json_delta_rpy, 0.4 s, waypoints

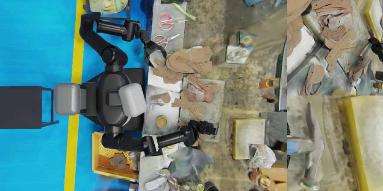R 652 -222 75, 62 -19 -76, -30 -95 0, 29. L 277 241 190, 49 -70 -53, -82 -57 0, 92. Camera 158 -13 2000, 0 2 -100, 100 -1 0

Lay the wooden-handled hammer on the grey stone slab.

{"right": {"position": {"x": -1.2, "y": 1.7, "z": -18.9}, "rotation": {"roll": -0.1, "pitch": 0.2, "yaw": 0.1}, "grip": 0.00}, "left": {"position": {"x": 0.1, "y": 0.1, "z": -0.1}}}
